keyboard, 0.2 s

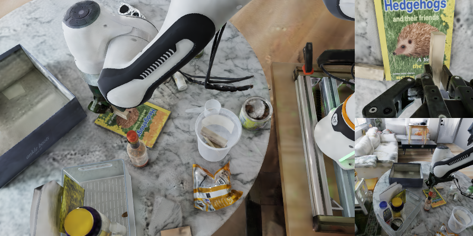R -187 734 406, -3 100 0, -48 -1 -87, 16. Camera 816, 0 89 45, 100 0 0

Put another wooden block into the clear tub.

> d39 r25 s15 q6 j2 x16
